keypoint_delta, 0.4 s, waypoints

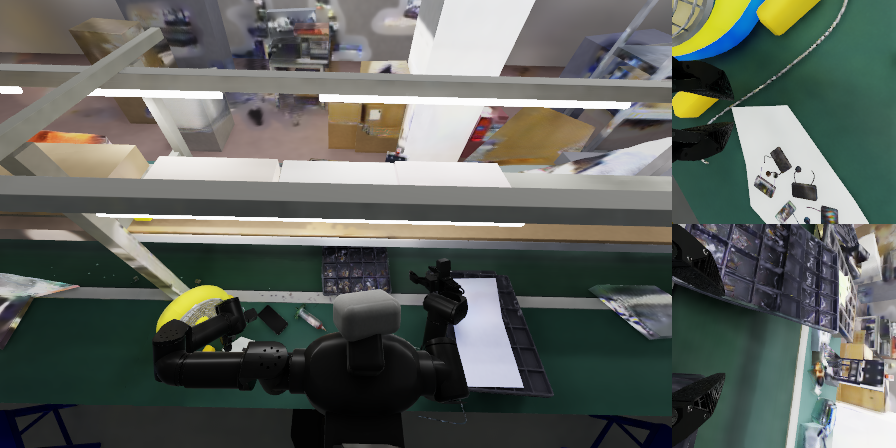R 417 1081 589, -21 59 78, 97 1 25, 92. L -490 1276 283, -28 94 -21, 59 -1 -81, 27. Camera 1307, 1 78 62, 100 -2 0

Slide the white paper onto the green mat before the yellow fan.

L524431479518501480485501523
